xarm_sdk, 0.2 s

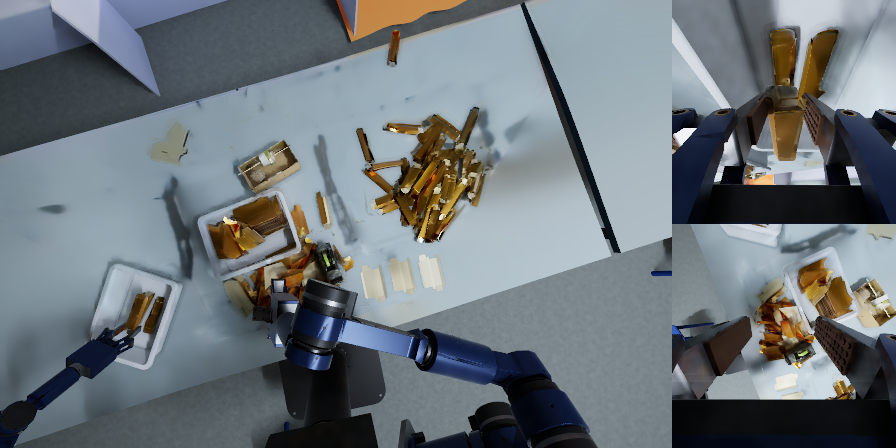R 411 32 418, 9 33 -94, 97 -26 0, 63. L 382 578 117, 32 -23 -92, 53 85 -3, 35. Camera 515 -140 1133, 7 -2 -100, -20 -98 0
right.set_servo_cartesian([411.4, 31.5, 418.1, 179.9, -20.2, 74.9])
right.set_gripper_position(711)
left.set_servo_cartesian([382.1, 577.9, 116.7, -178.4, 23.0, 148.5])
left.set_gripper_position(391)

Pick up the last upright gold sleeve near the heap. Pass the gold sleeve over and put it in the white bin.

right.set_servo_cartesian([411.4, 31.5, 418.1, 179.9, -20.3, 74.8])
right.set_gripper_position(721)
left.set_servo_cartesian([371.2, 592.2, 116.0, -179.8, 22.0, 149.4])
left.set_gripper_position(0)
